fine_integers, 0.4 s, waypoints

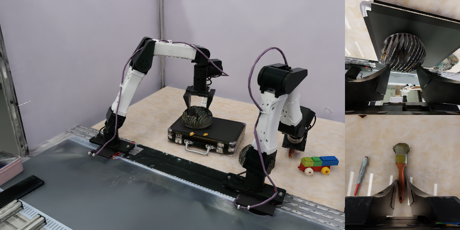R 345 -374 19, 81 6 -59, 7 -100 -1, 33. L 268 29 134, 4 0 -100, 26 -97 1, 74. Camera -836 -459 670, 79 44 -42, 49 -87 0
34479,-37433,1906,-27613,-868,-14084,3281,26817,2858,13378,31050,4053,589,7361

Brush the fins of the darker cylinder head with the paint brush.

34479,-37434,1906,-27613,-866,-14084,3240,26658,2732,12727,31183,4237,-127,3323
